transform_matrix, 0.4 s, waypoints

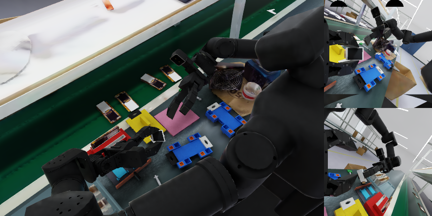R 305 90 179, -36 92 -14, 61 12 -78, 75. L 312 175 124, 9 -92 -38, -62 25 -75, 41. Camera -56 497 862, 47 -44 -77, -69 -73 0
right matrix: 0.705 0.610 -0.362 0.305 0.368 0.121 0.922 0.090 0.606 -0.783 -0.139 0.179; gripper: 0.075
left matrix: -0.781 -0.618 0.092 0.312 -0.304 0.247 -0.920 0.175 0.546 -0.746 -0.381 0.124; gripper: 0.041

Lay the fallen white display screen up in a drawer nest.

right matrix: 0.706 0.610 -0.361 0.305 0.369 0.119 0.922 0.089 0.605 -0.784 -0.141 0.178
left matrix: -0.937 -0.348 -0.039 0.334 -0.260 0.764 -0.590 0.215 0.235 -0.543 -0.806 0.093; gripper: 0.035
